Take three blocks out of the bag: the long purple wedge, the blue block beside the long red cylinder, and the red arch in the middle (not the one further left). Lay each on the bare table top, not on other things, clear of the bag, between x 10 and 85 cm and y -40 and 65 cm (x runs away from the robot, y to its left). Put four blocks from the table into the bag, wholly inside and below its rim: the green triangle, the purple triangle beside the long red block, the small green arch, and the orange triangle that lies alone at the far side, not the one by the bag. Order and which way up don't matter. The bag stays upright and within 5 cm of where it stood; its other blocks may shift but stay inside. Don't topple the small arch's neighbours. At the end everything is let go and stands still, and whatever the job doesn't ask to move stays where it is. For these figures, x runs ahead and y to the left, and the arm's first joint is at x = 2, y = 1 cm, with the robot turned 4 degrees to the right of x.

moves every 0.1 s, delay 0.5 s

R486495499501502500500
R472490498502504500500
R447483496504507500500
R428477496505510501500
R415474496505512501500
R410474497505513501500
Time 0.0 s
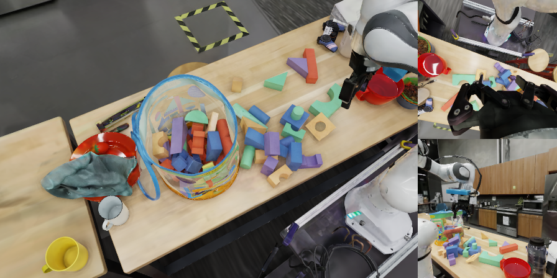C563 R605684374510597476432489428088e662607291

R407477498505513501500
R406480499505514500500
R405483498504514500476
R404485498504514501476
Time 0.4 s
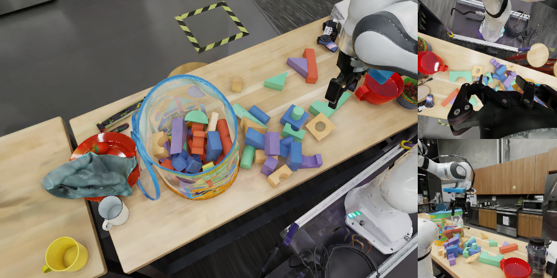C563 R589680371508598480427492432088e659605293

R402487497504514501478
R402489497504514501488
R401492496503514501500
R400494496503514501500
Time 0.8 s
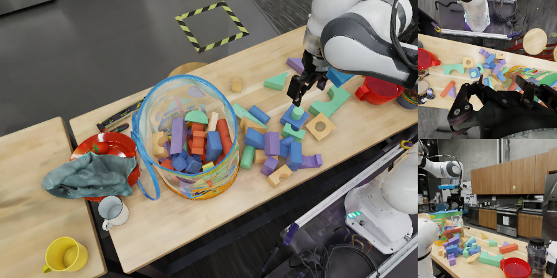C563 R564674368505599486419496441086e651601299

R401498498504514501500
R401500500505513501500
R405503501505513500500
R409504500504512500500
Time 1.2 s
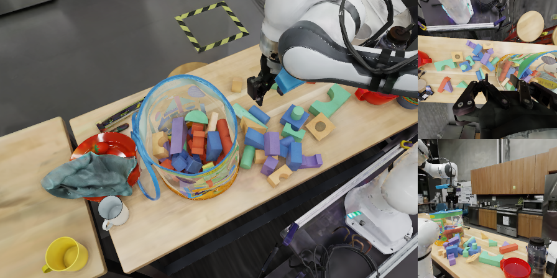C563 R538671365503600492413498451064e638598309

R421503501503511501500
R432503502502509501500
R455500504501507501500
R473498505501504500500
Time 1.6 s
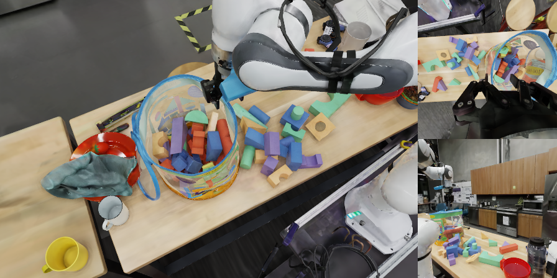C563 R512671362501600497407499462064e623598321

R487495504
R495494503
R499494501
R500495500
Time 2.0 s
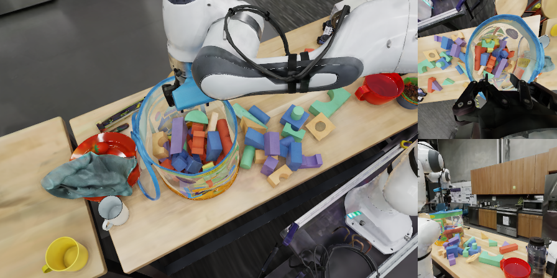C563 R492673360500600499405500470064e611602331

R500496500
hold
hold
hold
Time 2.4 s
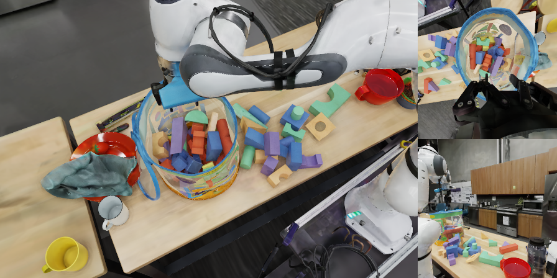C563 R489673361499600499404499471064e607604334

hold
hold
hold
hold
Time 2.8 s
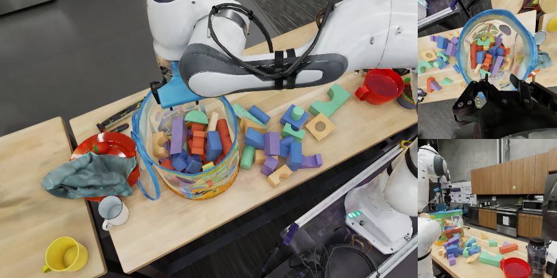C563 R489672361500600500404500472064e606604334

hold
R500515499500503500485
R498531499500506500485
R495557497500513500488
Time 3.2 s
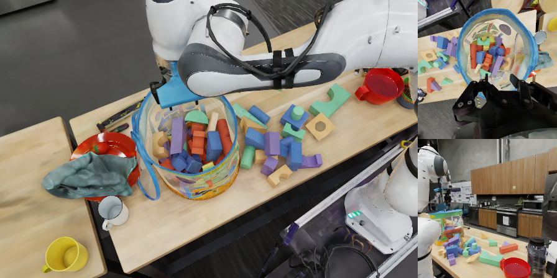C563 R489672361500600500404500472064e606604335

R492577495501518501500
R503588494501522501500
R516591494501524502500
R527581500501520502500
R533570505502515502500
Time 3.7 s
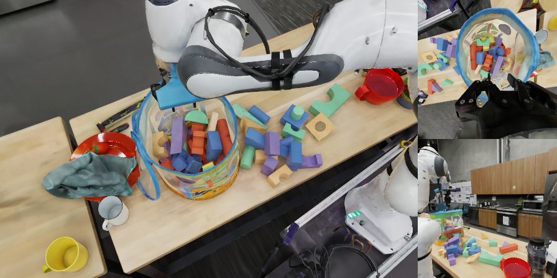C563 R488677361501600500403501477049e605605336

R527554506502509502500
R520542505502506502500
R512525503502503503500
R507513503502502503500
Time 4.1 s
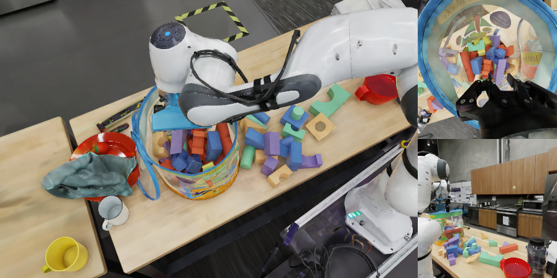C563 R489703358502600498400502498049e602606338

R504506503502501503500
R503502503502501502500
R504502503502501502500
R504502503502501502500
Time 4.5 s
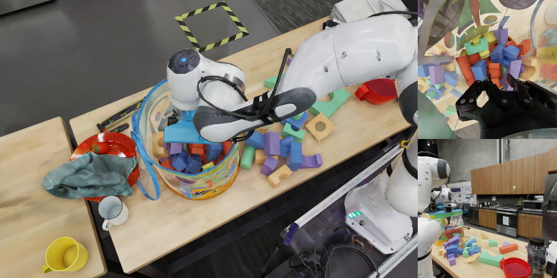C563 R495718359502600498400503506049e602606338

R504502502
R505500501
R504498500
R503497500
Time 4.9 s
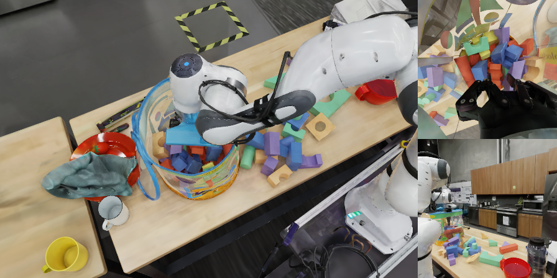C563 R495719359502600499400502506049e602607338

R502497500
hold
hold
hold
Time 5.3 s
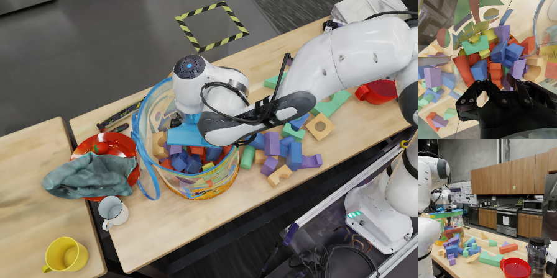C563 R495720360500600500400500507049e602606338

R498502500
R498501500
R498501500
R498501500
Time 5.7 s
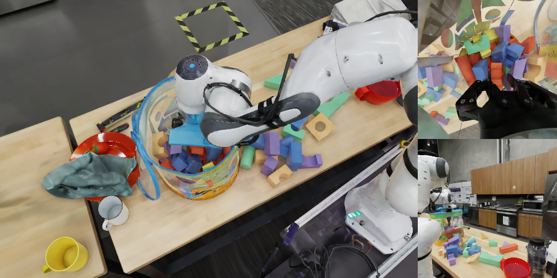C563 R496719360500600501400500507049e603606337

R498501500
R498501500
R498501500
R498501500
R498501500
R498501500
R498500500
R498500500
R498499500
R498499500
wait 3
